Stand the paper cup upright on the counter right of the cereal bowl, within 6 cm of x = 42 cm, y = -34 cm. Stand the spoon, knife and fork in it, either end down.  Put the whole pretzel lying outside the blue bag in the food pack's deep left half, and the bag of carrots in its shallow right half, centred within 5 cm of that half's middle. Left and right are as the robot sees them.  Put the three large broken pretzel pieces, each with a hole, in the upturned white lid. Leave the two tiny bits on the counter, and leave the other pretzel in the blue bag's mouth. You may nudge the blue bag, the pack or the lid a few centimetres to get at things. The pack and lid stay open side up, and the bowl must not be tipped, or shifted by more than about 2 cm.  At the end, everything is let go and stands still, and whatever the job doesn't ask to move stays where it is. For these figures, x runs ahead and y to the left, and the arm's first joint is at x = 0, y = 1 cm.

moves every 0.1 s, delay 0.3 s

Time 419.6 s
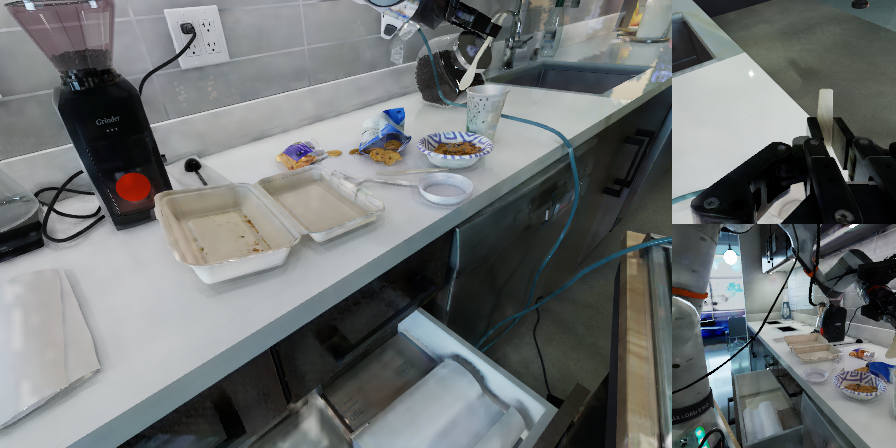C533 R579516439592534520519507402011e585442345

R518514517497495491490
R513523513498497493490
R509528509499498496490
R506526506
R505526505
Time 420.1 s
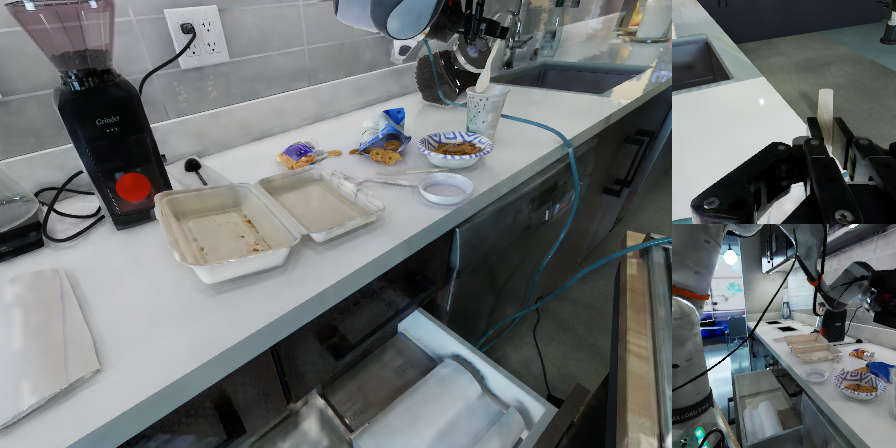C533 R585523445594525525526500403011e583445348

R505523505
R505520506
R506516506
R506510505
R505506505
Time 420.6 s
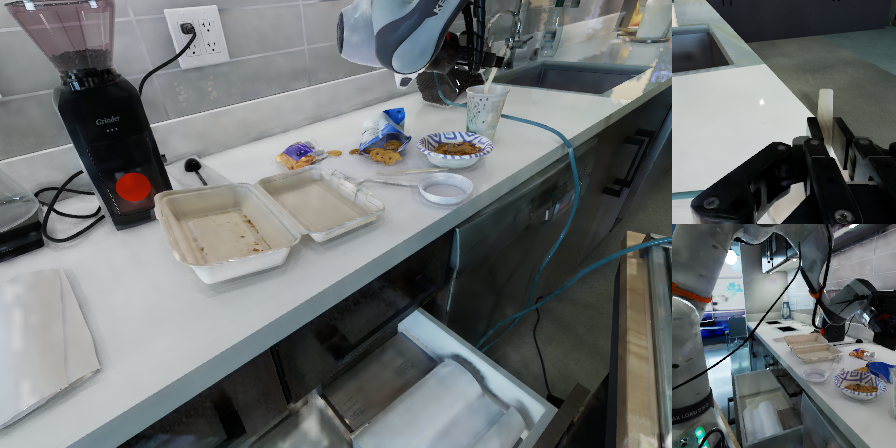C533 R585536445594524526527498404011e580449352

R505502505
R505501506
R505501506
R505501506
R505501505
